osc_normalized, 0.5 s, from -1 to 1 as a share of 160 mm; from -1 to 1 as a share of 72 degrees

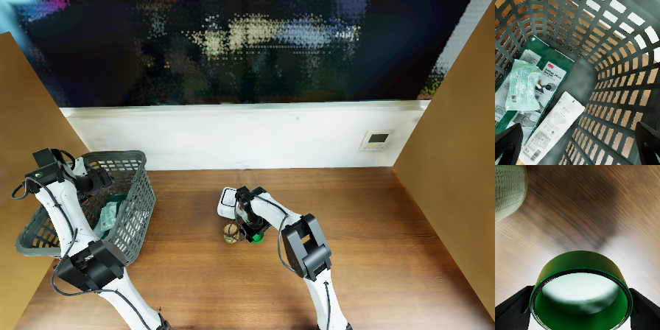R 353 -29 51, -6 -3 -100, 63 -77 -1, 67. L 422 522 298, 58 7 -81, 47 -84 26, 91. Camera -48 -7 894, 69 1 -73, 0 -100 -2

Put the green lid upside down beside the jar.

[0.002, -0.003, -0.118, 0.006, 0.001, -0.003, -0.12, 0.024, 0.403, -0.711, 0.102, 0.170, 0.007, -0.83]
